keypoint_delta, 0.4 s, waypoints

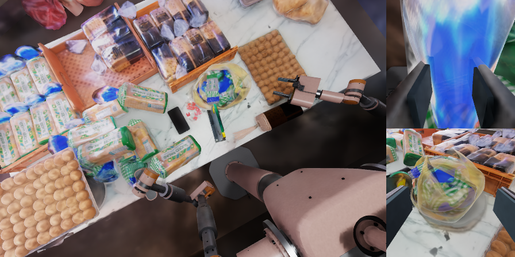R 421 780 321, -87 34 36, 38 -1 93, 69. L -225 922 -142, -10 99 1, -51 -6 86, 27. Camera 1048, 0 99 14, 100 0 0

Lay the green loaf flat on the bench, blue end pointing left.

R500500500502500504498500496 L540514515510498510504500518
